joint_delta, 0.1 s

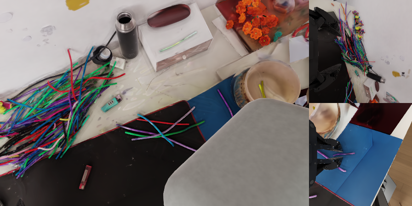R joints -49 -87 103 -139 82 -35 48, 112 -293 19, 4 1 -100, -39 92 0, 17. L joints 33 8 59 -140 0 45 -77, 266 444 216, 74 -31 -60, -37 -93 1, 92. Camera 160 70 905, 23 -11 -97, -44 -90 0

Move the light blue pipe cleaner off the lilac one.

R488480489478481482503502
